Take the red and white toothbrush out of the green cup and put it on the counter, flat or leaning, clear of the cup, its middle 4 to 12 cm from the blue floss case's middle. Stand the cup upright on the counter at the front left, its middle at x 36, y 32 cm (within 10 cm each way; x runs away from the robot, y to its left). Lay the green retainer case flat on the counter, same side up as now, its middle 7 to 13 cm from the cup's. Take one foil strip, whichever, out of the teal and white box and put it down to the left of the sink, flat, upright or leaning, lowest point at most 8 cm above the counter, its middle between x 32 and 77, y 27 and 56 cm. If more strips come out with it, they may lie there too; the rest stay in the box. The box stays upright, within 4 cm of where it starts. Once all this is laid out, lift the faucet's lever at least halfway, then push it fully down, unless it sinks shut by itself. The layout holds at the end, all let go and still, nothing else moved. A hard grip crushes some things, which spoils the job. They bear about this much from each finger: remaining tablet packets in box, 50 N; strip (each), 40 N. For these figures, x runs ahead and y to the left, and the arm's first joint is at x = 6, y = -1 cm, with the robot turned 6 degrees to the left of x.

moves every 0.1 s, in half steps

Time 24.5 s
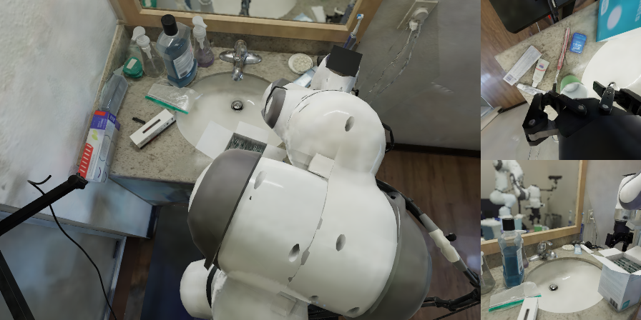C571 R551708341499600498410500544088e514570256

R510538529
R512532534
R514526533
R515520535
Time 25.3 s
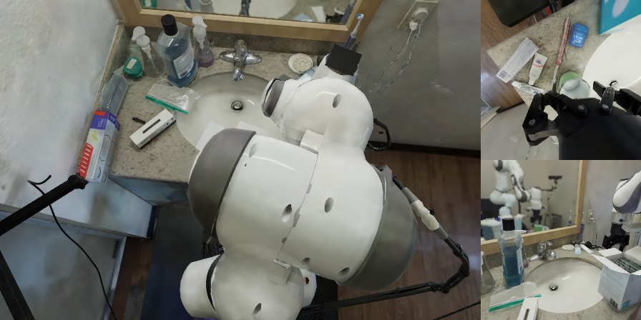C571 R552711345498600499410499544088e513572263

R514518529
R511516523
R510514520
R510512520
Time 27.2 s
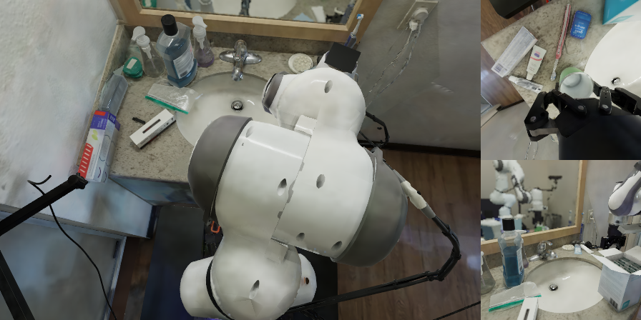C571 R554713349500600500410500544077e513574267

R497494495
R496498493
R496500491
R496502493
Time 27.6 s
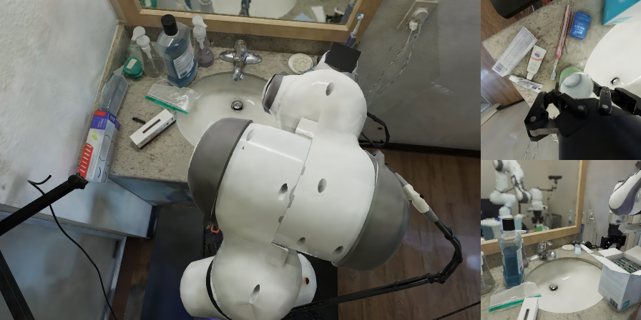C571 R554713349500600500410500544077e513573267

R497502495
hold
hold
hold
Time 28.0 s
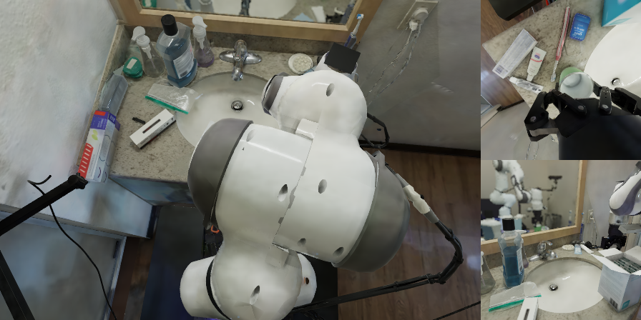C571 R554713348500600500410500544077e513573266

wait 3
R499474503
R495450504
R469424518
R440408532503504501490
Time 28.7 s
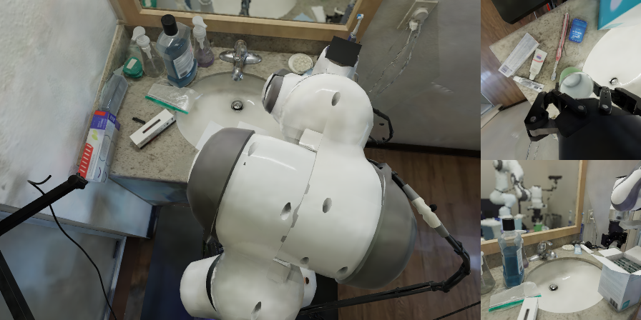C571 R552707348500600499410501544077e513572262

R418426542
R407450546503504501490
R405476547500504500490
R434494534
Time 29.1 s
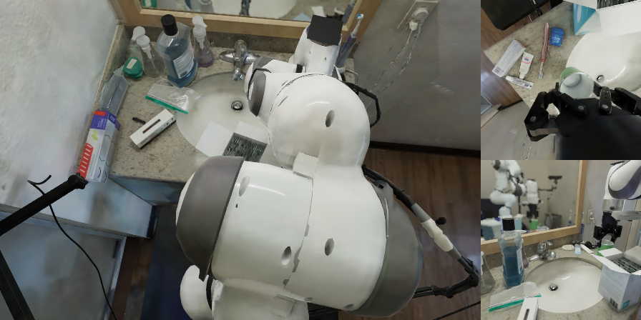C571 R539698354499600501411499546077e512570256

R437500535
R433500537497504499490
R421500543
R438502537
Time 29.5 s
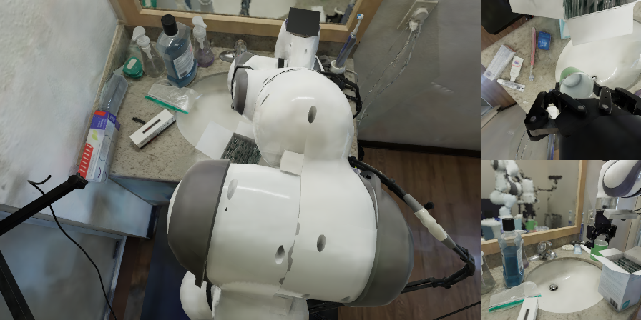C571 R529697357499600500412499548077e510570256

R433506540497504499490
R428508540
R416508541497506499490
R433510535
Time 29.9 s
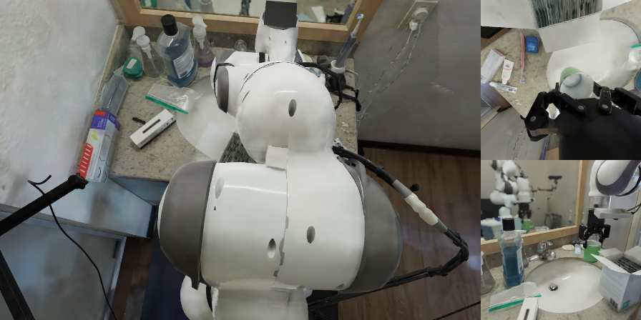C571 R518696361500600500413500550077e508570258

R427510533
R423512533498504501490
R410512535498506501490
R426512532
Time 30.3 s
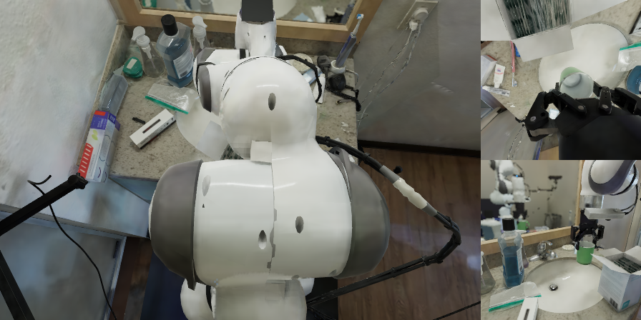C571 R508696363500600501414500551077e506571259

R421512530
R417514530496504502490
R404514531496506502490
R422514527
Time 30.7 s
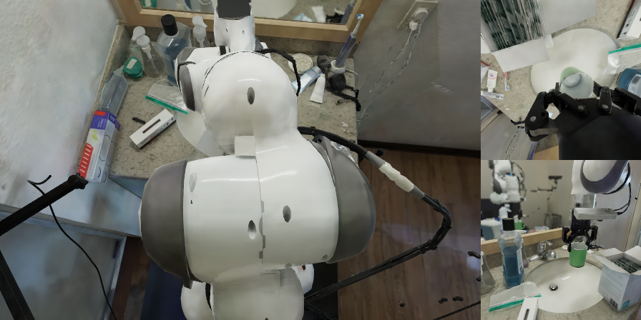C571 R497695366501600501415500553077e503571261

R417516527
R413516527497504504490
R400516529497506504490
R418516524497504504490
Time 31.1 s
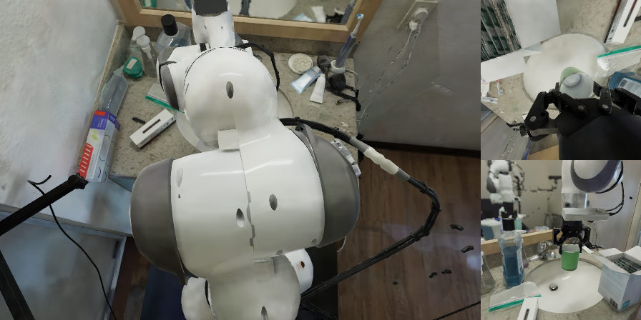C571 R486695368501600501416500554077e501572263

R414518515497506504490
R410518508497506504490
R399516503497506504490
R417516503495504504490
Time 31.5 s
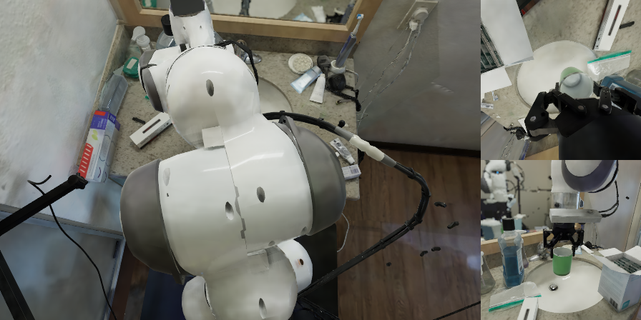C571 R475695367501600502417500556077e498572264

R419516489495506503490
R421516474495506503490
R413516463496508502490
R429516468497504504490
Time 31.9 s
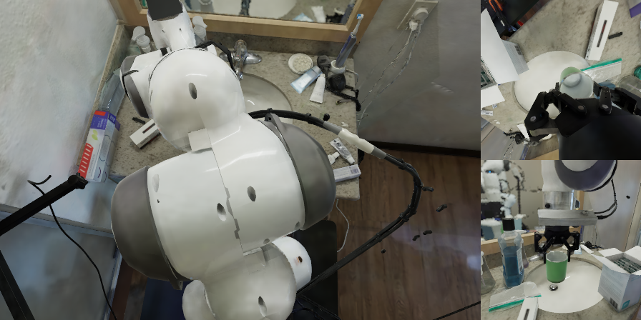C571 R464695364501600501419500559077e496572264

R438516450497504504490
R449514436497504504490
R449510418499506503490
R459506433
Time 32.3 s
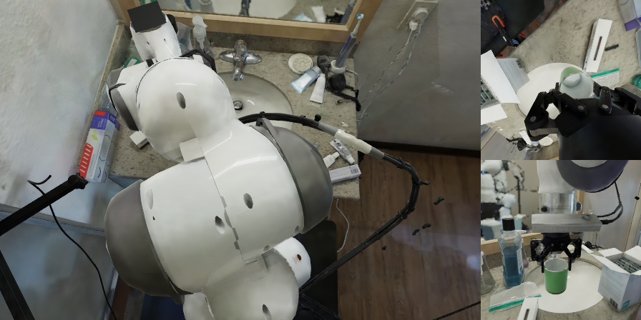C571 R457697356501600499421502561077e496572261

R460504428
R465504424504504503490
R464506413504504503490
R469508433
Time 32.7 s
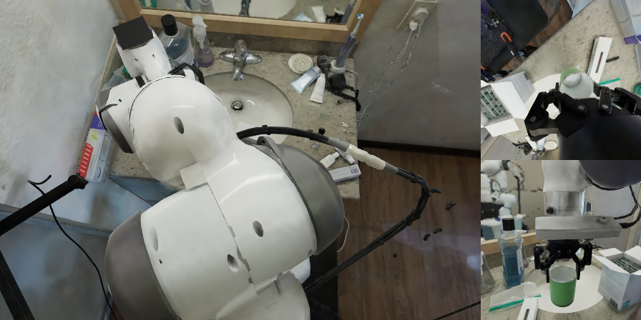C571 R453696345502600498422503562077e498570255

R473516431504502505490
R476524427504504505490
R477532420504504505490
R481544425504502505490
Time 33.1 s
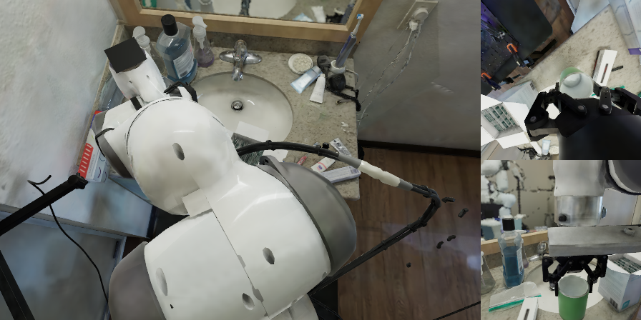C571 R450699334502600498423503564077e499569250

R488550439504502505490
R495550453504502505490
R497544466504502505490
R496536478504500505490
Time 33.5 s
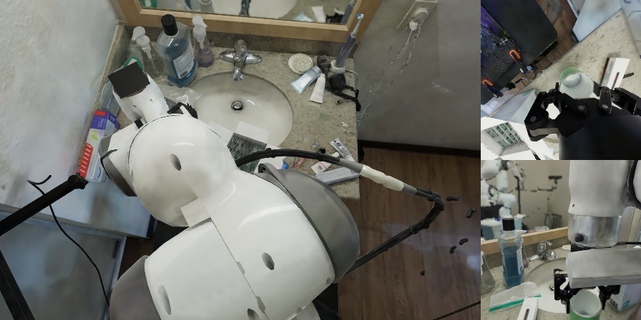C571 R451705326502600498424503564077e500569248

R493530486504500505490
R491526491
R492524493
R493526495
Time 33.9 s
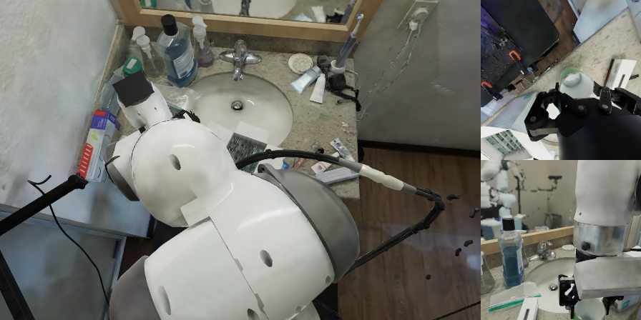C571 R452708324501600498424502565077e500569248

R492528497
R492528497
R491526500
R490522503
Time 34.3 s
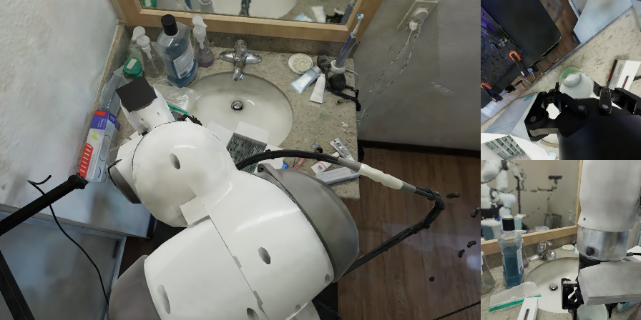C571 R453710323501600499424502564077e500569248

R489518505
R489516505
R487516506
R491514504
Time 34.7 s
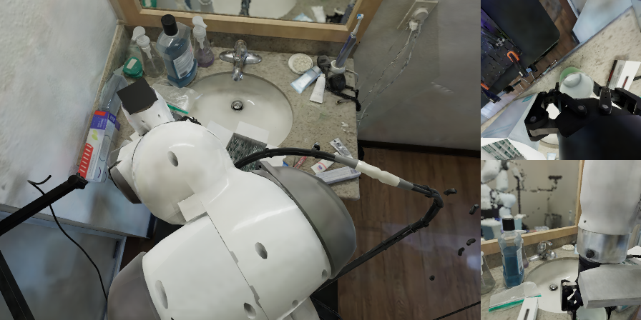C571 R452711324500600500423500564077e499569249

R492510502
R496506502
hold
hold
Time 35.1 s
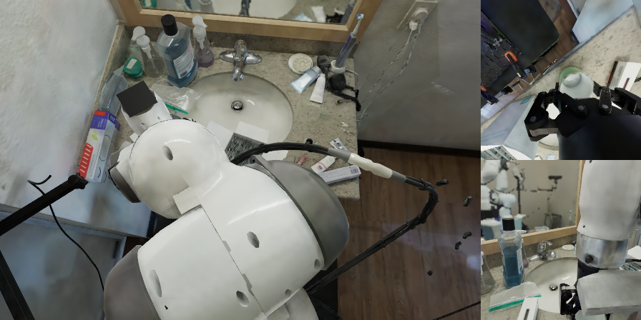C571 R451713324500600500423500564077e498569250

R501496502
R499496503
R498496501
R498496501
R498496501
R498496501
hold
